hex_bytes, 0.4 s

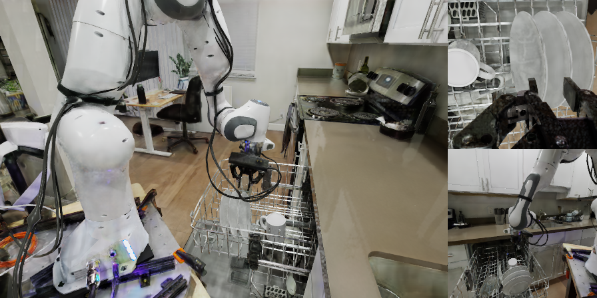R 82 520 718, -11 99 2, -95 -11 28, 31. Camera 451, 0 44 90, 100 0 0

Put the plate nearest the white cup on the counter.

7FA80E8368087FE7F2A04
